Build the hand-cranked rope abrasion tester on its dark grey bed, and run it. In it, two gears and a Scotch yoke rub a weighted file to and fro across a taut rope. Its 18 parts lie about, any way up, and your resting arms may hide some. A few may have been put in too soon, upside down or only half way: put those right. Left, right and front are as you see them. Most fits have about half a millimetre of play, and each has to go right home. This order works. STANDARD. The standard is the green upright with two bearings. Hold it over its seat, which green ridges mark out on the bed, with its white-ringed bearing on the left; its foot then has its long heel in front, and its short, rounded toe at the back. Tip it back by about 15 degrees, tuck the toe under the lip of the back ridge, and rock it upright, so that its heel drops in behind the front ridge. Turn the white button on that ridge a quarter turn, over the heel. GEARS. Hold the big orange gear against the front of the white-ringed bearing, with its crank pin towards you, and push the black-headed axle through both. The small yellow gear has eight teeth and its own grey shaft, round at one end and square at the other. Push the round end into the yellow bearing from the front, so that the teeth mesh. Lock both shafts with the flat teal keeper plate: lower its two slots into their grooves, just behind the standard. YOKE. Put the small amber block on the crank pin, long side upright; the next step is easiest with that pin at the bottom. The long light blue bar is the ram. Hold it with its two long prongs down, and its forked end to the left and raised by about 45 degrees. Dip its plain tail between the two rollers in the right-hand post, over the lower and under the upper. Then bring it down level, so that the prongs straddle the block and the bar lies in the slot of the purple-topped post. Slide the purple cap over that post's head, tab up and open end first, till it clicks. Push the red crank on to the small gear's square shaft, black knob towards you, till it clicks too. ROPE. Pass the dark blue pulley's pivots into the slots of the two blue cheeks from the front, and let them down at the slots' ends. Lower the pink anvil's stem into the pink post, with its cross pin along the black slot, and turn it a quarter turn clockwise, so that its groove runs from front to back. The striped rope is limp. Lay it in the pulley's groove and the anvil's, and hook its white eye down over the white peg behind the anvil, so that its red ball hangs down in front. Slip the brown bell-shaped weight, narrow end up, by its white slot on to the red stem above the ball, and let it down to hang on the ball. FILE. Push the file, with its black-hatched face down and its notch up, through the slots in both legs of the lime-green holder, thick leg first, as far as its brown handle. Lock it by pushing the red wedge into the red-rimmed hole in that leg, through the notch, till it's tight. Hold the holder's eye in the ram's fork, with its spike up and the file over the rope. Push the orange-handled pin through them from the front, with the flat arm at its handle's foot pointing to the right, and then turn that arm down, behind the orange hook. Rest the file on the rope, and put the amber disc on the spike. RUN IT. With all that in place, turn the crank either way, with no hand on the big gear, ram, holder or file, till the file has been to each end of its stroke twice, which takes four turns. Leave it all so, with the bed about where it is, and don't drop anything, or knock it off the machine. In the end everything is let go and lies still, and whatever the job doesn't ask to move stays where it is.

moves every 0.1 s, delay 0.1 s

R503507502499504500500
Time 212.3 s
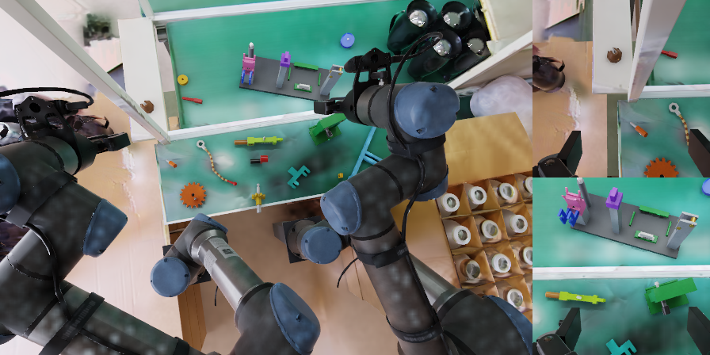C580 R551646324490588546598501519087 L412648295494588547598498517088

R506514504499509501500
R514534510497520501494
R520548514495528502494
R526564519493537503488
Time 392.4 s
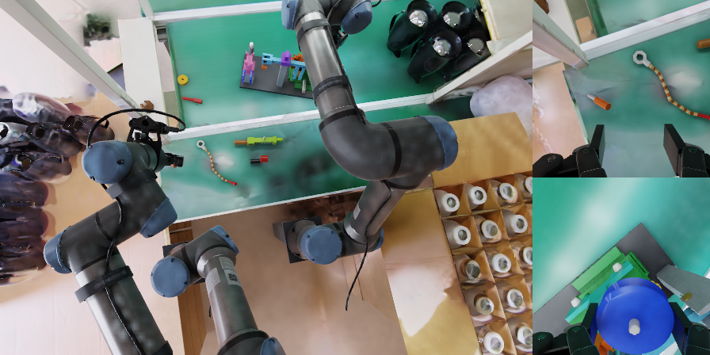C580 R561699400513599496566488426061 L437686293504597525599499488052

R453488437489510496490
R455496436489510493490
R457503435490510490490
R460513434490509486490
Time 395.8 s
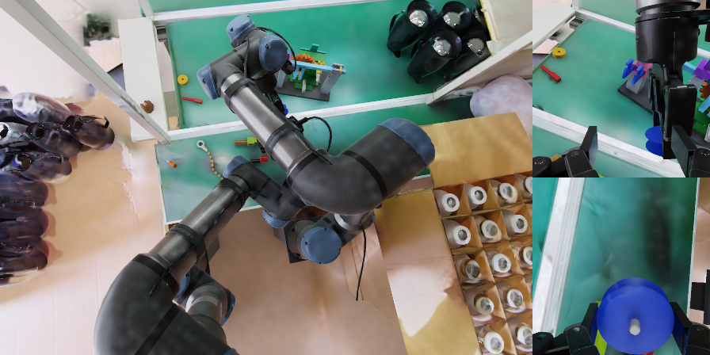C580 R525709341546580460530444423061 L515684327471557577586479547064

L514515509501498498517
L521522508501499499507
L527527507500500500507
L518518504
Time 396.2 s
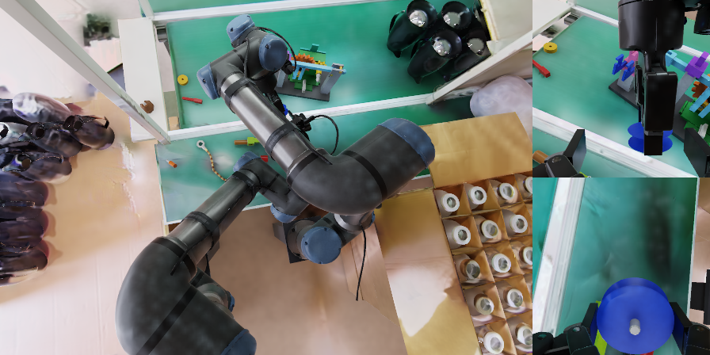C580 R525709341546580460530444423061 L522691330471556578584477548082

L508507502
hold
hold
L502507506499499498500
L505514511498499497500
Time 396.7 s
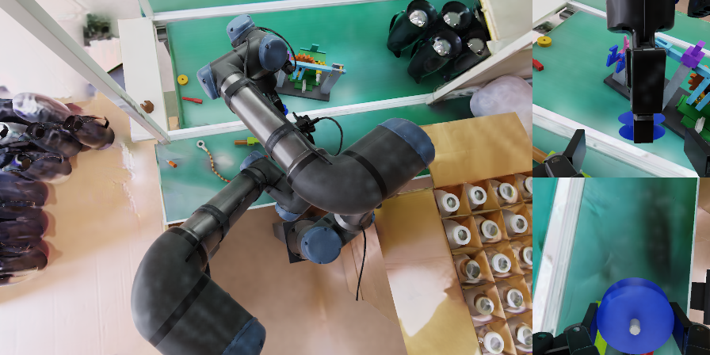C580 R525709341546580460530444423061 L524693331471556578584477548082

L506525522497499496500
L506531528497500496500
L501527527498500497500
L498518519
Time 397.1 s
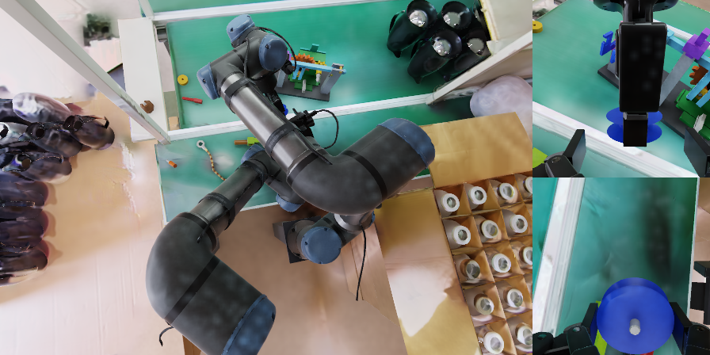C580 R525709341546580460530444423061 L526703339474560575583474550082

L496507509
L498503504
hold
hold
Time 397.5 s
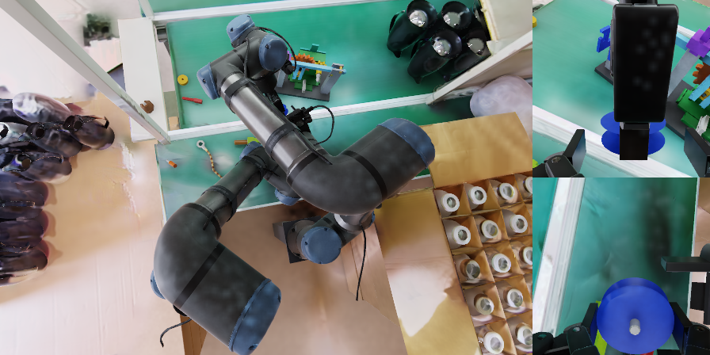C580 R525709341546580460530444423061 L525704341474560575583474550082

L499502503
L499503504
L498505506
L498505506
L498506507
L498505507499500500500
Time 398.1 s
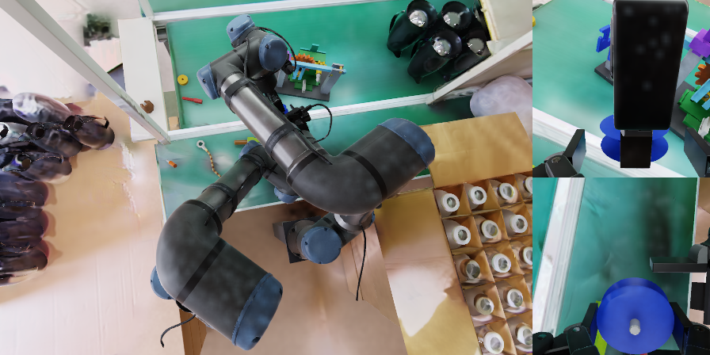C580 R525709341546580460530444423061 L525706343474560575583474550082

L498505506
L498504506
L499503503
L500501502
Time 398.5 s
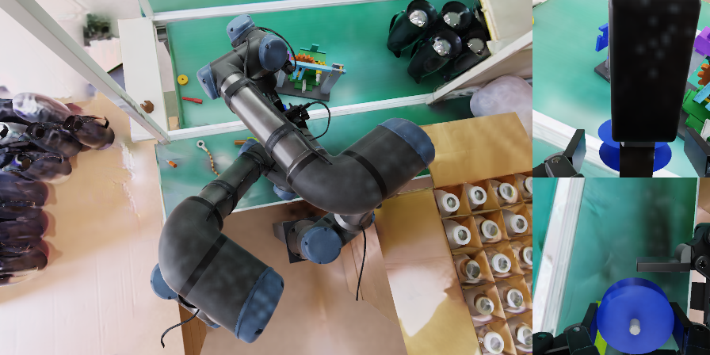C580 R525709341546580460530444423061 L524707345474561575583475550082

L500500500500499500460
L500500500500499500460
L500500500500500501460
L501501500500501501460
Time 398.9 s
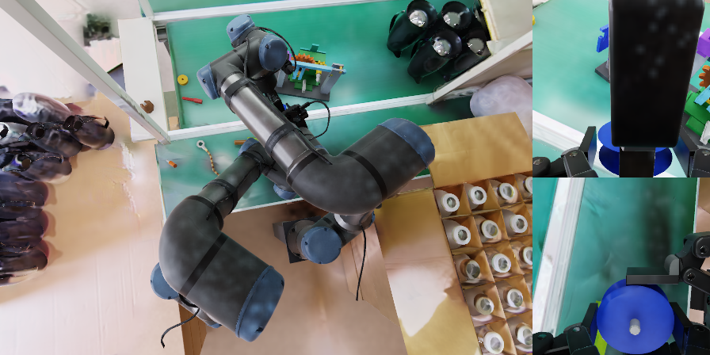C580 R525709341546580460530444422061 L524707345473561575583475551060

L501501500500500500460
L501501500500500499460
L501501499500500499460
hold
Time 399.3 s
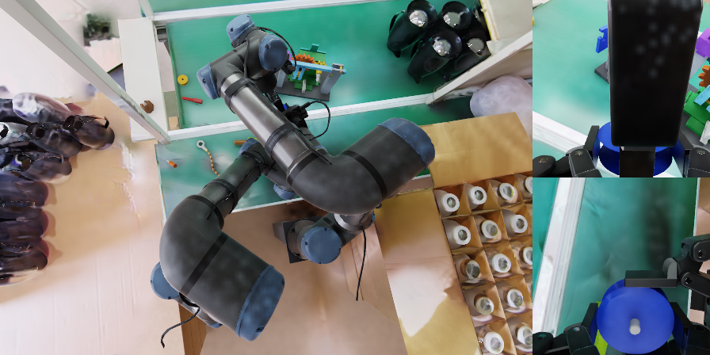C580 R525709341546580460530444422061 L524707345473561575583475550060

hold
hold
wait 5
R500500499500500501514
R500500499500500501510
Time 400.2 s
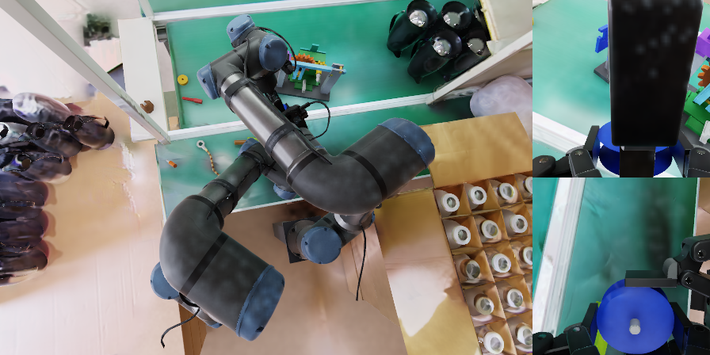C580 R525709341546580460530444422061 L524707345473561575583475550060

R500500499500500501510
R500499500500500500507
hold
hold
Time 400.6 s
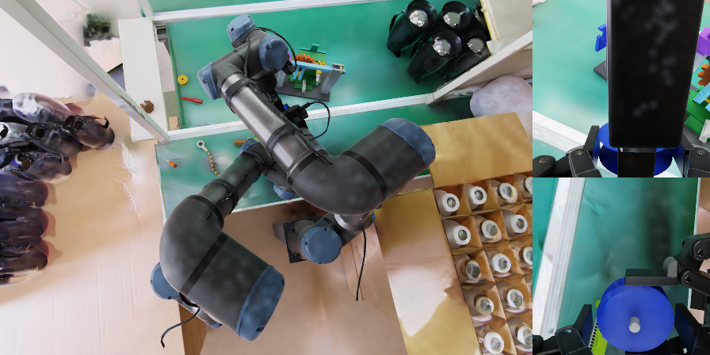C580 R525709341545580460530444423070 L524708345474561575583475550060

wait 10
R497494503
R494489506
R487475512
R483468515
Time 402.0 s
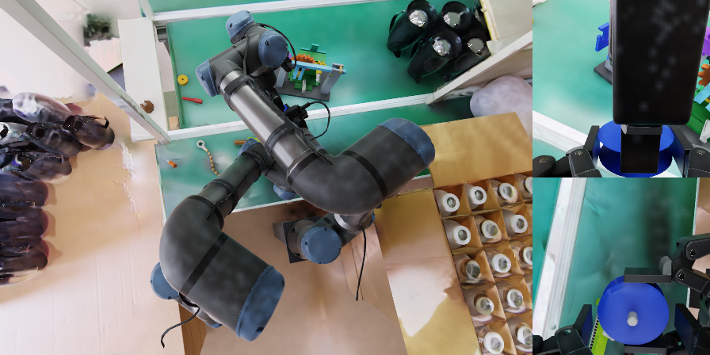C580 R524705343545580460530445422071 L524708345474561575583475550060

R485454512
R491448506
R500437498
R505430494
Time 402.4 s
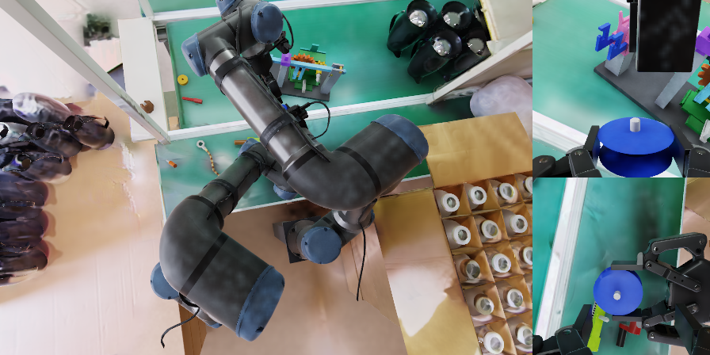C580 R520686346545580460530444423071 L524708345474561575583475550060

R513431487
R517437483
R519451481
R517461482
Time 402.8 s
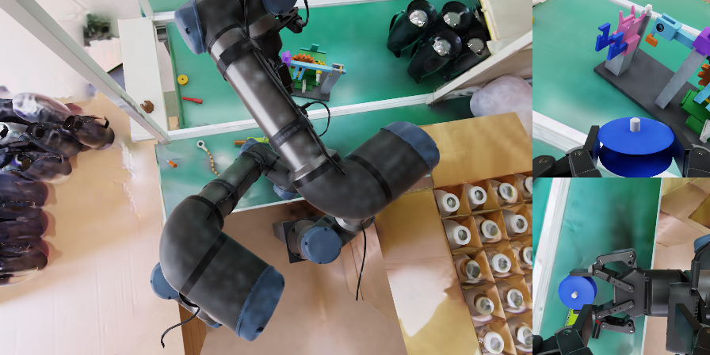C580 R525663341545580460530444422071 L524708345474561575583475550060

R513476487
R509483491
R504493497 L495501504500498497490
R502497499 L491502508500496493490
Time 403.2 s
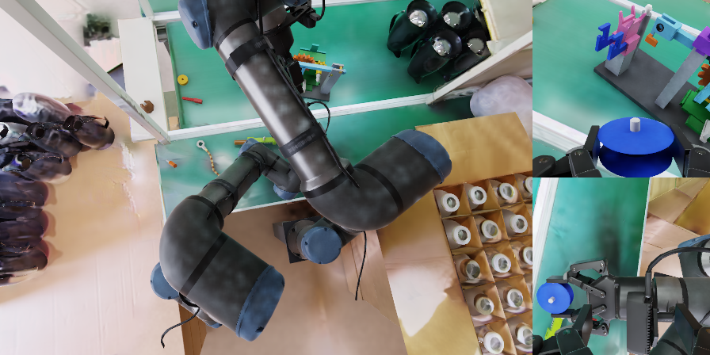C580 R528656337545580460530444422071 L524708345474561575583474550060

L479504518500492482490
L471505525500489474490
L459507534500486465490
L456508538499484462490
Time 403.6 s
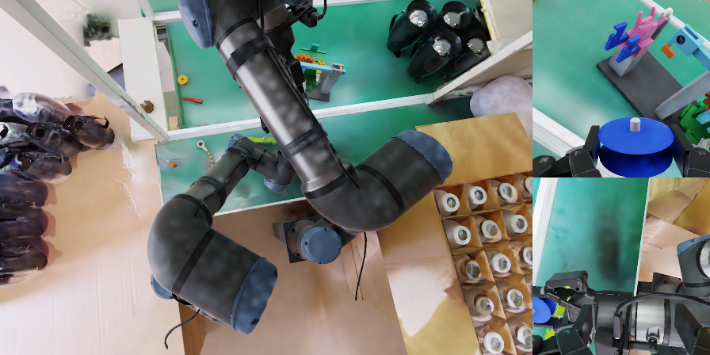C580 R528656337545580460530445422071 L516709352481566572569456558060

L454508539500483461490
L456508538500484462490
L463508533500487468490
L468509529499489473490
